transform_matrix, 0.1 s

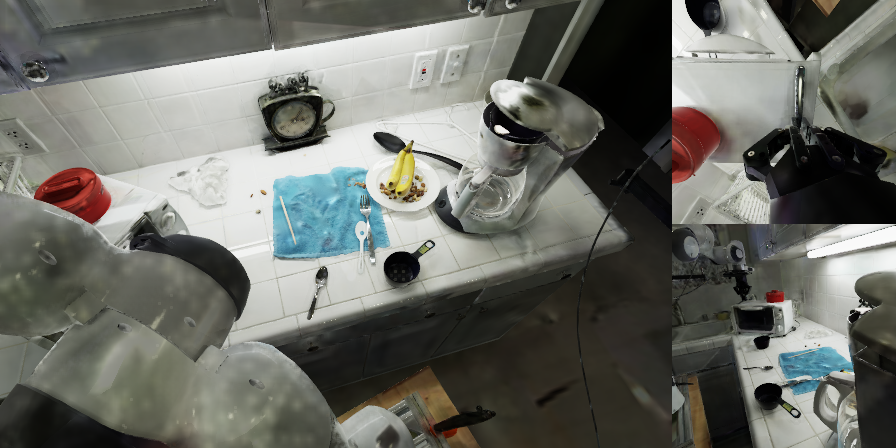R 529 403 228, -1 -1 -100, -63 78 0, 11. Camera 20 -25 817, 51 -24 -83, -46 -89 -2
matrix: -0.777 -0.629 -0.013 0.529 -0.629 0.777 -0.010 0.403 0.016 0.000 -1.000 0.228; gripper: 0.011

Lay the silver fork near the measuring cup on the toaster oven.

matrix: -0.777 -0.629 -0.014 0.528 -0.629 0.777 -0.011 0.403 0.018 0.000 -1.000 0.228; gripper: 0.000
